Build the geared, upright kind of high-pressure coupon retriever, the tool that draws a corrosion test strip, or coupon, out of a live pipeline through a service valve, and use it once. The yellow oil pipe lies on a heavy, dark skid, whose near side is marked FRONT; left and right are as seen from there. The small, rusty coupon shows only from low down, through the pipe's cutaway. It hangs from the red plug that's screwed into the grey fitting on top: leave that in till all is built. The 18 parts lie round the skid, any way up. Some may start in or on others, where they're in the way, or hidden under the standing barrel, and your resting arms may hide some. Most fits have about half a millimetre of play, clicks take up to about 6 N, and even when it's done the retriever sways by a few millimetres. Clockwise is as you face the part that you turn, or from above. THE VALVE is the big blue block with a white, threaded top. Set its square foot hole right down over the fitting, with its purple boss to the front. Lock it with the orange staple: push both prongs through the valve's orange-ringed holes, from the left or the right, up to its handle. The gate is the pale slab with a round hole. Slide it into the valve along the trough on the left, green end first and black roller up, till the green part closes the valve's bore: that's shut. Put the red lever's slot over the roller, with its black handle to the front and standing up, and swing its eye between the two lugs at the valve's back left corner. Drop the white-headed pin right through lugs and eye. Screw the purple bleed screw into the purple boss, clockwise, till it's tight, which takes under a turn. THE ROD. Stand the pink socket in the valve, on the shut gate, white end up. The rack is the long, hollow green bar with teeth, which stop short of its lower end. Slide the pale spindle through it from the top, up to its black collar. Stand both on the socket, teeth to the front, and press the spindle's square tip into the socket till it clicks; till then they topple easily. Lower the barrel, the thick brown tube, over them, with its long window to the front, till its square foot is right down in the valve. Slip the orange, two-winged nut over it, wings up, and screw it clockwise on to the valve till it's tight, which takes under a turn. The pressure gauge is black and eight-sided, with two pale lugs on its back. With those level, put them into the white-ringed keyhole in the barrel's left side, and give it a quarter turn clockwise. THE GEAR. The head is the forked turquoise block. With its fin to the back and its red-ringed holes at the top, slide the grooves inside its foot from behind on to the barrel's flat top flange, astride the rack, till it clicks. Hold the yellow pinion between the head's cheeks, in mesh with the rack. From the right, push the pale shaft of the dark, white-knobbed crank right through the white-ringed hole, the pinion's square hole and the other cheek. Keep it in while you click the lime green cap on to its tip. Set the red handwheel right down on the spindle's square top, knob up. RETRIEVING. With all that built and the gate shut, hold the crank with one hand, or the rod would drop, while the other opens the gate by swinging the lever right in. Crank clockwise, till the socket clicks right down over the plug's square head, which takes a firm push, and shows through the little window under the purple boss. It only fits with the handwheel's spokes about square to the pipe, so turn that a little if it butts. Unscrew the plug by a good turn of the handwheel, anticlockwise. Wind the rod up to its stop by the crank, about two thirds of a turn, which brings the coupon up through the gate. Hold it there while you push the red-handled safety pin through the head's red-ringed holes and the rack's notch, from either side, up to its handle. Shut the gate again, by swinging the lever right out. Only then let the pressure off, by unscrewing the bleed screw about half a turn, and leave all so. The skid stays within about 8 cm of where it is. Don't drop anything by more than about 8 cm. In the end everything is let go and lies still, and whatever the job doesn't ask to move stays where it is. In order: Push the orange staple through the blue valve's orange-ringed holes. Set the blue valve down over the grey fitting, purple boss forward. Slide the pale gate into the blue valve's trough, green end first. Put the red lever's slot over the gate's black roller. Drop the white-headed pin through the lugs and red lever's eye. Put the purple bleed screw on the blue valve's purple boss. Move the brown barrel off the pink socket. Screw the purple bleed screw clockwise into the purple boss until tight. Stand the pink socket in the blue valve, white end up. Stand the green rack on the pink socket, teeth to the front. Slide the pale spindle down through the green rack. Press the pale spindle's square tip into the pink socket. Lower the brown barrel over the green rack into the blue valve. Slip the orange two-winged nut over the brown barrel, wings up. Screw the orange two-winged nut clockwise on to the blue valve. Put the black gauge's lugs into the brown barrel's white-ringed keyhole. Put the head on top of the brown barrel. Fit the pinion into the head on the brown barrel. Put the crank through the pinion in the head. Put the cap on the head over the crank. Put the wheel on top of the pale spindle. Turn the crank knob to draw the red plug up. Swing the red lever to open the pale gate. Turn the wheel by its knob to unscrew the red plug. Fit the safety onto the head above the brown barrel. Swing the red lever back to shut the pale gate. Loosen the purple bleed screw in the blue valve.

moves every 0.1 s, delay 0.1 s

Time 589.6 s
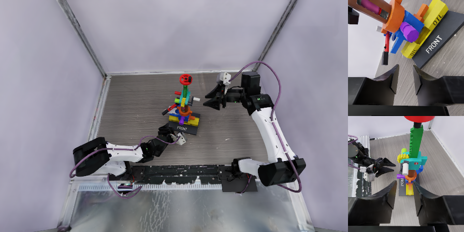C560 R527659360406523525525497597039 L487712355547528584538579452035

L519478498530485521500
L516481499526486518505
L512483499523488516505
L508484500519489512506
L506486500516491510500
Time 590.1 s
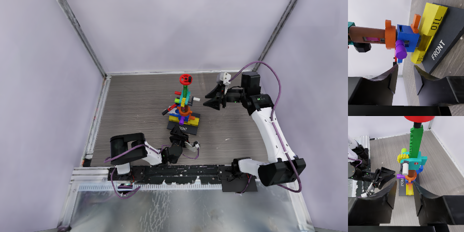C560 R527659360406523525525497597039 L498711354534513593512598482040

L504488500512492507500
L502490500510493506500
L501492500507494504500
L502496500506495503500
L500498499504496502500
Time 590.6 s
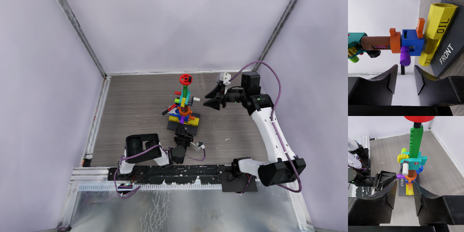C560 R527659360406523525525497597039 L502709355528504596501600496042

L498498498502497501500
L495498497501497500500
L495497497501497498500
L495498497501497498500
L496498497500498498500
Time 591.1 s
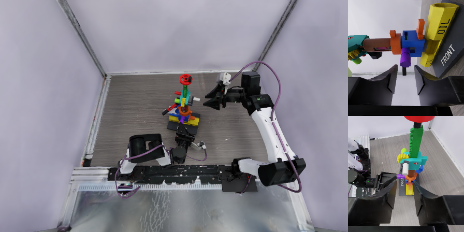C560 R527659360406523525525497597039 L502709355527502596498600498042

L497500497
L498501498
L498501499
hold
hold
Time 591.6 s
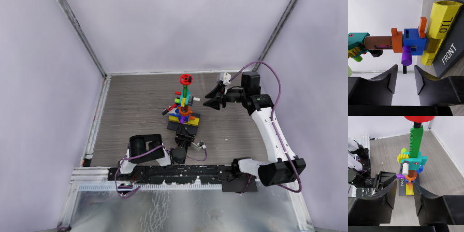C560 R527659360406523525525497597039 L501708355525501597499600499042

hold
L501501504501501503500
L502500508502502507500
L502500508502502507500
L504501509503502508500
L504502512503502508500
L505502513503502508500
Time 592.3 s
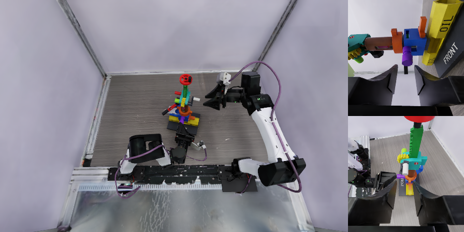C560 R527659360406523525525497597039 L502708355525501597496600500042

L505502513503502508500
L506500513503502507500
L507499513503502506500
L507499511502502504500
L506499508502502503500
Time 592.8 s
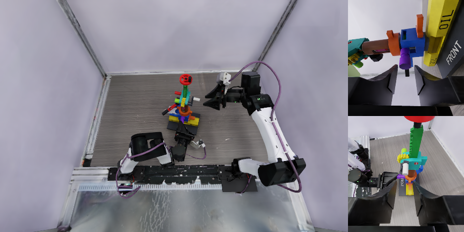C560 R527659360406523525525497597039 L501709358525501597488599502042

L506499506501502502500
L506500505
L505500505
L505500505
L505500504
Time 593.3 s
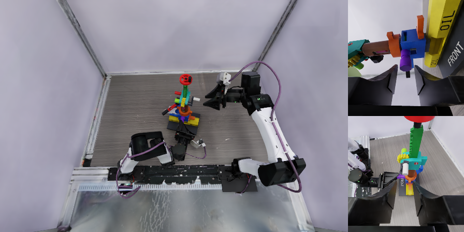C560 R527659360406523525525497597039 L502708359526501597487599502042

L503501503
L502501501
hold
hold
hold
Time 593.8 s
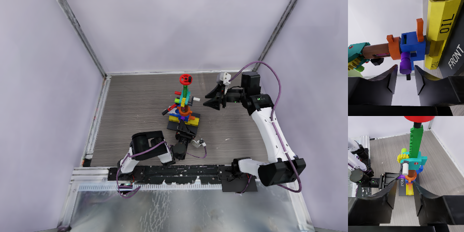C560 R527659360406523525525497597039 L503709360527501596485599503042

hold
L499499501
L499499502
L499500502500500500460
L499500501500500500460
L500499500500500500471
L500500500500500500476
L500500500500500500476
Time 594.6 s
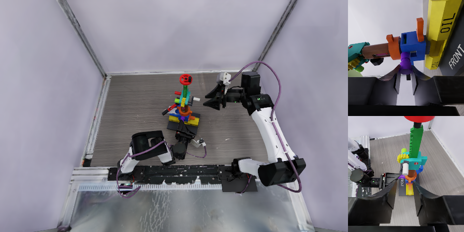C560 R527659360406523525525497597039 L503709361527501596485599503025

L500500500500500500476
L500501500495500482490
L500503500490500465490
L500503499486500451490
L501503499484501444490
L501503499483501442490
L500502499483501442490
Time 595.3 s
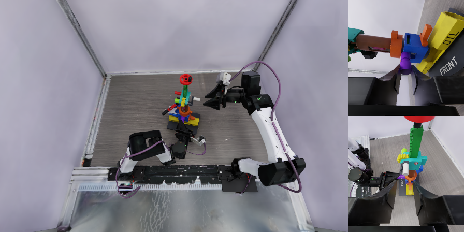C560 R527659360406523525525497597039 L503709361527500596523597494025

L500502499483501444490
L500502498483502444490
L500502498483502444490
L500501498483503444490
L500501498484503444490
